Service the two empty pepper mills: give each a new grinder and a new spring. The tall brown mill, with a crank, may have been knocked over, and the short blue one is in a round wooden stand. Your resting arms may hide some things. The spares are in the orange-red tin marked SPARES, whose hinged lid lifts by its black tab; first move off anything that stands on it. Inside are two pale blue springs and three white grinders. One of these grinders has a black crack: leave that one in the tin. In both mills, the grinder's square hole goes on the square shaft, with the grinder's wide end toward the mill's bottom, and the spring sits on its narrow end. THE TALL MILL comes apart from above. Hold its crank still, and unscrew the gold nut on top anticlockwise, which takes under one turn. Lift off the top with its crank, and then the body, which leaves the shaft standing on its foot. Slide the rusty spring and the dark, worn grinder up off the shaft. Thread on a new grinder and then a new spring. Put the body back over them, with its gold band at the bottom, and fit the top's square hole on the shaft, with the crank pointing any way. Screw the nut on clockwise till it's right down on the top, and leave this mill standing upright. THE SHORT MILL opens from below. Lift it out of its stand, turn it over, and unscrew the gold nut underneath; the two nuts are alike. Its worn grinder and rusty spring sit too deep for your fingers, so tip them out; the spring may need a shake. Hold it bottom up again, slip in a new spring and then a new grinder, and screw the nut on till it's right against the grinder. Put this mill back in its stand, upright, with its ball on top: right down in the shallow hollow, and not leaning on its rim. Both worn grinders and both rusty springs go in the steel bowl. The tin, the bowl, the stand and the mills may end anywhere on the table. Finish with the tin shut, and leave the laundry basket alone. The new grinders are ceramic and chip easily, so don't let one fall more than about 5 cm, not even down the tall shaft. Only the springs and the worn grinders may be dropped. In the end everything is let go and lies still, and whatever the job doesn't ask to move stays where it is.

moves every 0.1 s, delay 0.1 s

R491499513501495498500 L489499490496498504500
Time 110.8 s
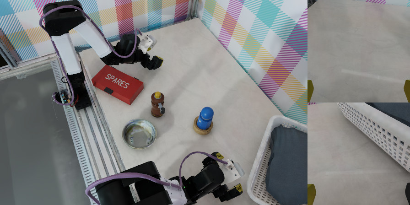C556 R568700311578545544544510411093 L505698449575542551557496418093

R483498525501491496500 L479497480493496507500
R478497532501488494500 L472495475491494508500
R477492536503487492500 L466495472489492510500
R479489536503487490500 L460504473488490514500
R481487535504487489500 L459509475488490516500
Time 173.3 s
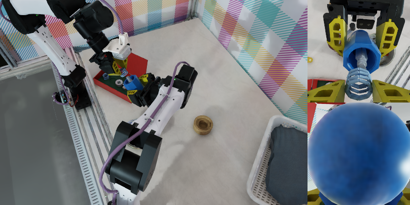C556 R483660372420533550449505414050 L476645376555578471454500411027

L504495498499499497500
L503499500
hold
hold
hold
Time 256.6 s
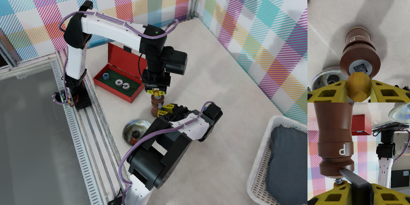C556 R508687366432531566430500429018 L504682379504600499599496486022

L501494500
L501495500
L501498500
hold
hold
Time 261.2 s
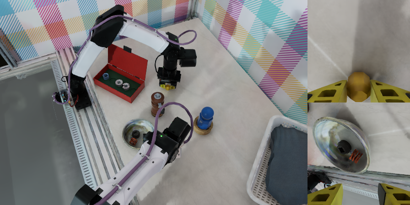C556 R495692330471584545499547412036 L518715412499600499599500483022

R496510490498499480500
R499507491499501482500
R505508495500503485500
R507510497500504487500
R507511499500504489500
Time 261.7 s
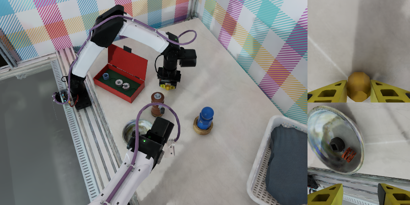C556 R490694329481588543512545412036 L518715412499600499599500483022

R507510499500504489500
R506508500501503489500
R507507500502503490500
R509504499502504491500
R511502499502505492500
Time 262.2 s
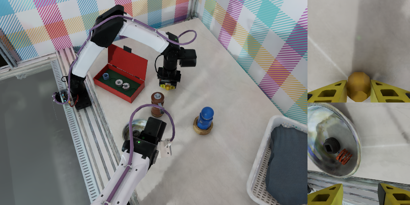C556 R489697329484589542515544411036 L518715412499600499599500483022

R510501499502504492500
R510502498501504493500
R509502498501503493500
R508501498501503494500
R506501499501502495500
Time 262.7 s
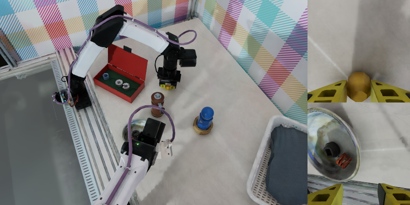C556 R490697329489590543515544412036 L518715412499600499599500483022

R504501500500501497500
R502501500
hold
hold
hold
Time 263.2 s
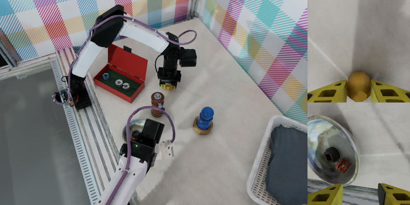C556 R491697329493590544515544412036 L518715412500600499599500483022

hold
R498508504 L499500500500500500523
R497516508 L499500500500500500523
R497522510 L499499500500500500514
R499523511 L500497500
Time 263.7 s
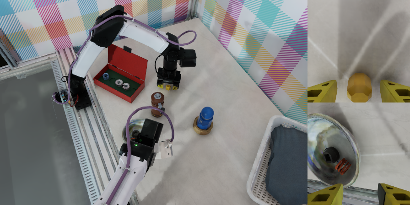C556 R490701330491590542516543411036 L518716412500600499599500483044

R501517512 L500483500
R502513512 L500469500
R502510510 L498455497499500500530
R501510508 L497443495498499500530
R501510507 L493438492497498500516
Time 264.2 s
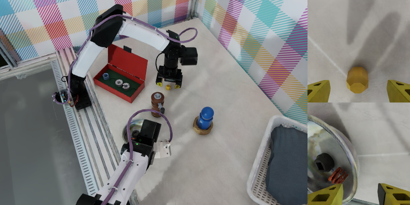C556 R490706333492590543516544412036 L519710412500600499599500483073

R500510506 L488437487497497500500
R500510505 L484440481496496501500
R500510505 L481443476495495502500
R501508503 L484457480496496502500
R501505502 L481461476496496502500
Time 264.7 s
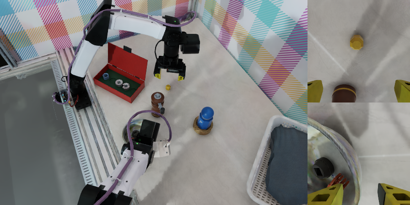C556 R490709335492590544516544412036 L518694408501600496599498485074

R501503500 L479462472495495502500
R501503499 L478458465495494501500
R500504498 L483462473495495500500
R500504498 L482466472495494500500
R500504498 L481472473495493500500
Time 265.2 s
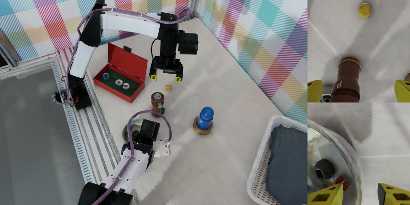C556 R490710335492589544516545412036 L513685398500600492599499488074

R500502499 L481475471495493500500
L481477471495495500500
L481481476495495501500
L482489483496495502500
L484493486496495503500
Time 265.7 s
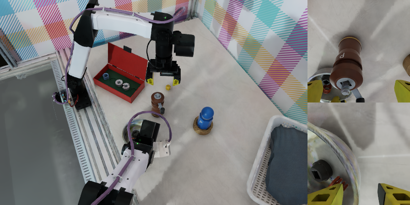C556 R490710335492590543515544412036 L510679388502599488600497493074

L486495488496496502500
L490494488496496500500
L491494488497496499500
L494493487496497498500
L496492488496497497500
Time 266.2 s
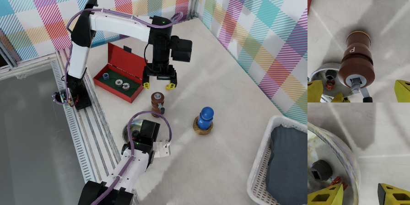C556 R490710335492590543515544412036 L506682385498599486600502497074

L497491491497498497500
L498490493497498497500
L498489494498499497500
L498489495498499497500
L497489495498499498500
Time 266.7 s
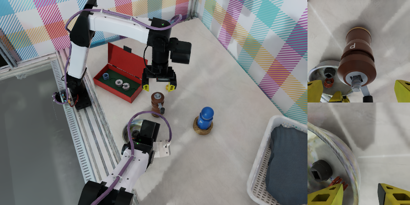C556 R490710335492590543515544412036 L506682383499599485600501499074

L497489496498499498500
L497490496
L498494497
L498498499
hold
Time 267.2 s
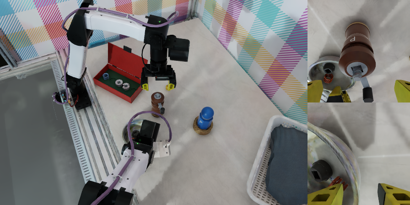C556 R490710335492590543515544412036 L506679382501599483600498499074

hold
hold
R500500500500500500464 L499511499
R500500500500500500464 L499521497
R500500500500500500486 L500527496
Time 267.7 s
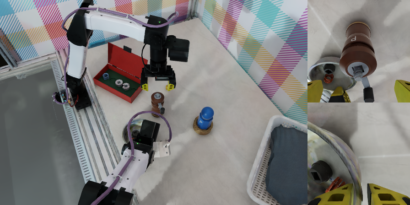C556 R490710335492590543515544412005 L504682382499599483600501500074

R500500500500500501495 L504525495
R500500500500500501495 L508521494499499496500
R499499500500500501495 L509520494499499495500
L509514495499499495500
L509507496499500496500
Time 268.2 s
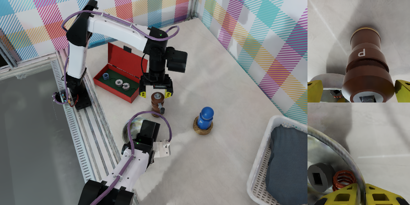C556 R490711335492590543515544411005 L503691381497599484600503500074

R500484500 L509501498499500496500
R500469499 L507500499500500497500
R508467488501504500495 L506500499
R517471478503507499495 L506500499
R518484471501508499495 L505500499
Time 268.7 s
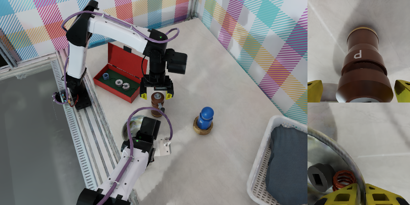C556 R493703333495589545511545411005 L504692380499599483600501500074

R519496465499507500495 L504500499
R518504462497506501495 L503500500
R518506462497506501495 L502500500
R520503467499505501495
R522502470500504501495
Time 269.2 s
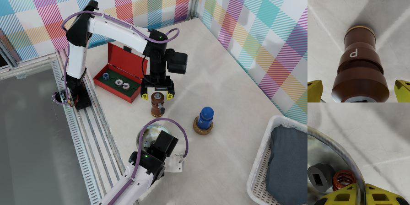C556 R504702320503590543496544410005 L505692380501599483600500500074

R522502474500504501495
R524502478500503501495
R526502482501503501495
R527501486501503501495
R532496492502503499495
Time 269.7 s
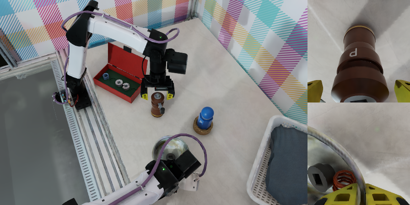C556 R515704310508591540482541411005 L505691380501599483600499500074

R539491499504503497495
R541490502505504496495
R543491505505504496495
R543492508505504495495
R541492509505504494495
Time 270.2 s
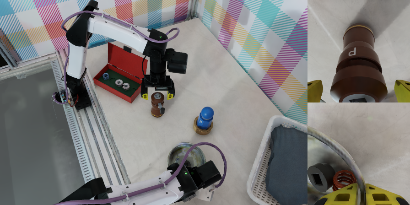C556 R529705306509592537470538413005 L505691380501598483600499500074

R537491509505504494495
R528496508505502494495
R522500508505501495495
R517503507504500495495
R513501507504500496495
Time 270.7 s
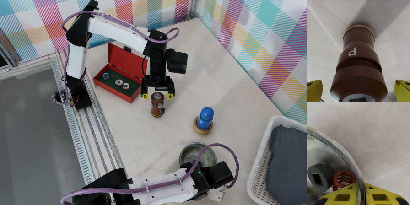C556 R536706307512592537468539414005 L505691380501598483600499500074

R510502506504499496495
R508504505504499497495
R506507504504499497495
R504509503503500498495
R502509503503499499495
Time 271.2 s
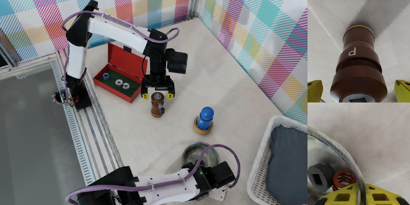C556 R538708308514591538468541414005 L505691380501598483600499500074

R503506504503499499495
R503503504503499498495
R502502503503499498495
R502502503503499498495
R501501503503499499495
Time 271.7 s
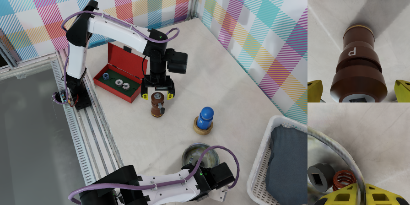C556 R539710308514591538469541414005 L505691380501598483600499500074

R501501503503499499495
R501501503
R501501502
hold
hold
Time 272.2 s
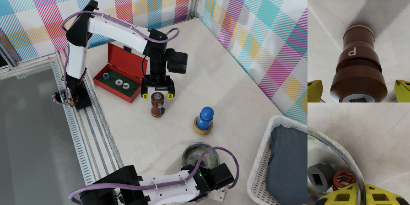C556 R539710308515590541469543415005 L505691380501598483600499500074

hold
hold
hold
hold
R499500499500500500519 L500500501500500500468
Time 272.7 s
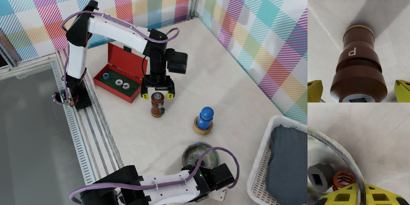C556 R539710309515590541470544415005 L505691380501598483600499500074

R499500499500500500519 L500500500500500500468
R499499499500500500514 L500500500500500500484
L500500500500500500492
R497489494 L500500500500500500492
R495478489 L500500501500500500492
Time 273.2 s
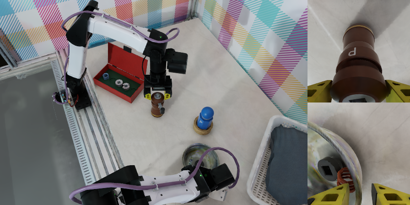C556 R539710309515590542470544416023 L505691380501598483600499500052

R489470489499498499540
R484464493499495497540
R477469506499489493537 L499488501
R470477515499483489517 L499476501
R465485522499480487508 L499466500
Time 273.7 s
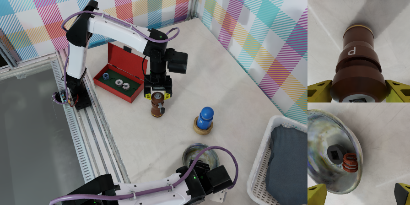C556 R536701307519588544477547415074 L506690380501598483600499500052

R462493521497479487500 L496463501
R468494521497481486500 L493465504
R475492522497481483500 L491467507501500504490
R481490524498482481500 L492474512503507501490
R485488526500483480500 L493479518505514497490
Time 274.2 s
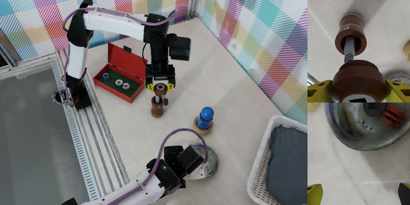C556 R520698318516585550512549413078 L508675379505598482600495500052

R489488527501484479500 L496486530509519495490
R491487527501484479500 L502487543511521492490
R498488520501490482500 L504486540509517492490
R501487519502491483500 L505489543509517493490
R502487519502492484500 L506491544510517494490
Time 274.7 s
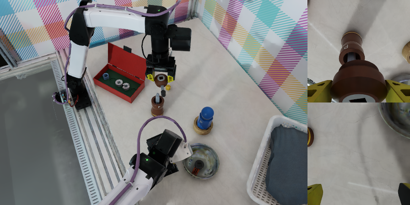C556 R511696328518582554542544420078 L509673389506599489598492482052

R499487523502490484500 L507494548511517495490
R501489518502493487500 L505495539509513496490
R502489520502493487500 L505503538509513499490
R503486522503492486500 L507510538509514502490
R500485527503490485500 L510516544509515504490
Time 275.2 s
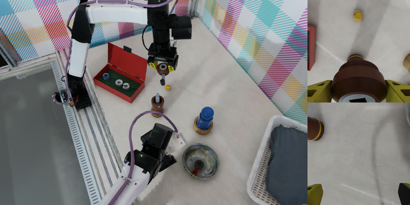C556 R508695333519580557557538427078 L511673402509600496594491467052

R503484523504493486500 L507513537508512504490
R504480526505492486500 L505517535507513506490
R505477530506491485500 L504519533507514507490
R503476535506489484500 L506525536507515509490
R505476530507492486500 L502520530505512508490
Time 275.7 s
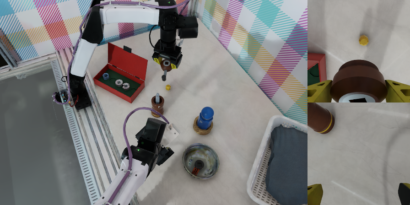C556 R504696340517579559572530438078 L516682416500600503589501454052

R505475530507492486500 L500523528505513507490
R505474532507491485500 L500525526505514506490
R503474537507489484500 L502532528505515506490
R504475531507492486500 L502530524504512505490
R505475532507492486500 L501536521504512505490
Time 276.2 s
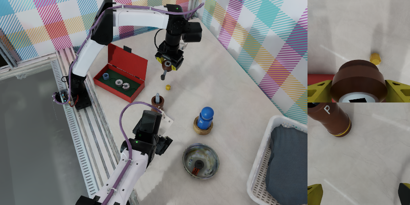C556 R502695347517577562582524448078 L517690422493600507582509443052

R505475534507491486500 L502538519504513504490
R503474538507489485500 L503544520504515503490
R504475532508491487500 L503536518504512502490
R503474538508488485500 L502523516501531504490
R503473543508486483500 L503509513498548504490
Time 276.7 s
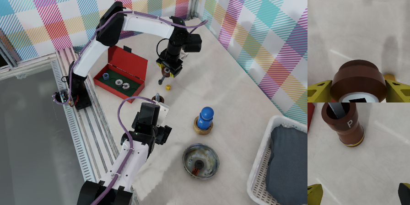C556 R502693354516574565591515461078 L517704426488599510572515432052

R502474541507488486500 L502503511498545504490
R502477539508490488500 L500503510497552505490
R503482536508492490500 L499503509497554506490
R503485534507493491500 L499503509497552506490
R502484527507495493500 L498503509496560508490
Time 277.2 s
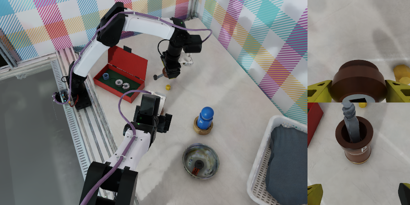C556 R503693364515572567596504474078 L518705427490599511523513404052

R501480522508497495500 L497503508495569509490
R501478519508499496500 L498503508494577510490
R500479517507499497500 L498503508493582511490
R500480517507499497500 L498508507495561508490
R500480516507500497500 L498512507497538505490
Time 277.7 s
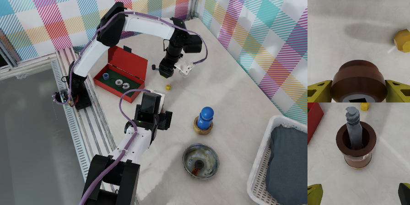C556 R503693367515571569597501477078 L518705428489599512438503422052

R501484513506500498500 L498515507499520503490
R501491508504500499500 L497514506500511502490
R502497503 L497514506500506502490
L497514506501504502490
L496516506501503502490
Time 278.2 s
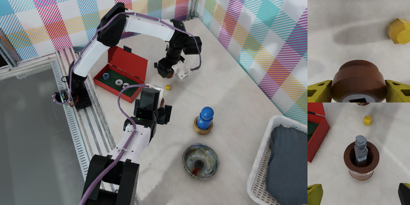C556 R502689370515567573598501478078 L519707428490599512427501432052

L495517506
L495515506
L497511506
L497508505
L496507505
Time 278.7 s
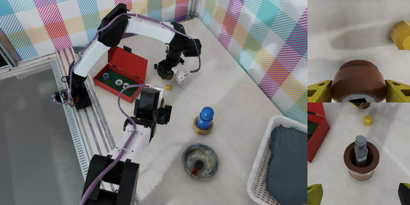C556 R502689370515567573598501478078 L518710428490599512426501433052

L496507505
L496507505
L496505505
L497504504
L498502504
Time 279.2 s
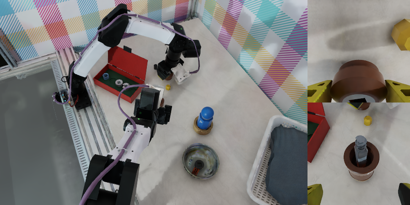C556 R502689370515567573598501478078 L518712429489599513425500434052

L499501502
hold
hold
hold
R503508509 L500500499499500500523
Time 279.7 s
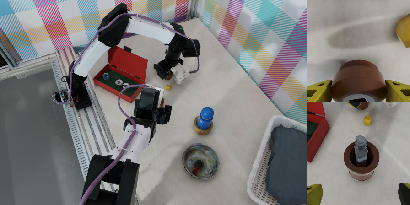C556 R502689370515567573598501478078 L518712429489599513425500434052

R506516519500501500500 L500500499499500500523
R507521524 L500499499499500500516
R506519524
R506513523 L501492498
R506509524503501499500 L501485498
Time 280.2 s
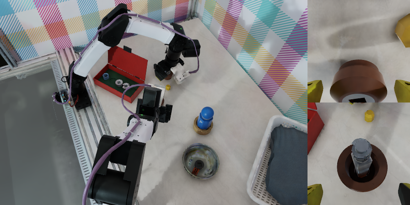C556 R504697376515569571598501478078 L518712429489599513425500434073

R505504518503501499500 L502477497
R503501510 L502471496
R503498503 L500463491
R502498502 L497456485500501500500
R502499501 L495453482
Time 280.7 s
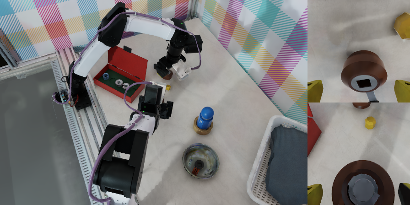C556 R505699381515567572598501478078 L519704430490599513425501434073

L492449477499502498500
L490444473499503495500
L488439471499502492500
L491443477499501491500
L490442476499501488500
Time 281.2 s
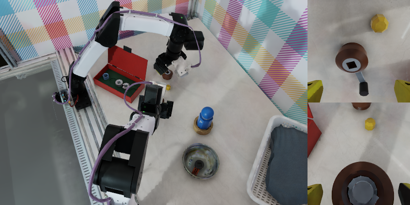C556 R505699382516567573598501478078 L518694423491599514422501438073

L488443475498501487500
L486441472498501485500
L486450475497501488500
L482453475496501488500
L478456475496500489500
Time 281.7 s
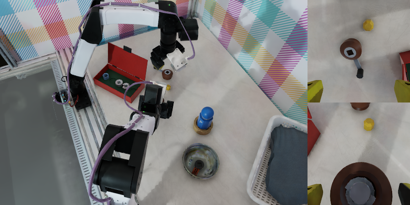C556 R505699382516567573597500478078 L516678417505599515420513441073

L474454471495501488500
L480458474495501488500
L475460475494501490500
L469463476494500492500
L463464473493501493500
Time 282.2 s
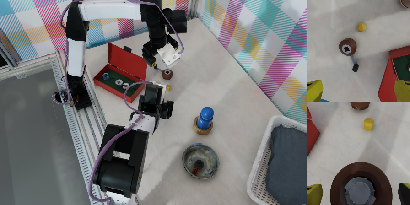C556 R505699382516567572597501477078 L508667410515598513420519444073

L468468476494501493500
L463474480493500494500
L458482483493498496500
L451487482493498497500
L462485483493499496500
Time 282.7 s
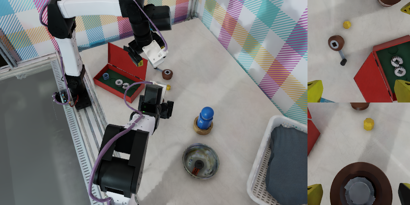C556 R505699382516567572597501477078 L494662405517598509419519445073

L464492488493497498500
L463502493494495501500
L457512496494494504500
L467506496494495502500
L471507498494493503500
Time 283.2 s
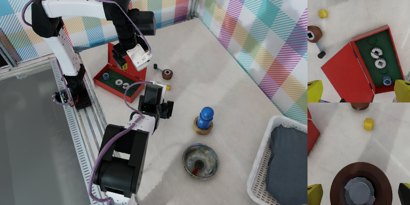C556 R505699382516567572597501477078 L482666404511599507419513443073

L473513501495491505500
L468521505495488509500
L471524508495487505474
L475524509495486500474
L479525509495485495486
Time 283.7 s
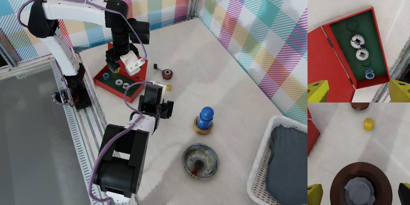C556 R505699382516567572597501477078 L468678409493600506425499434048

L491514504496488492500
L497516504496487491500
L500519506496487490500
L497523508496486491500
L500519507497487490500
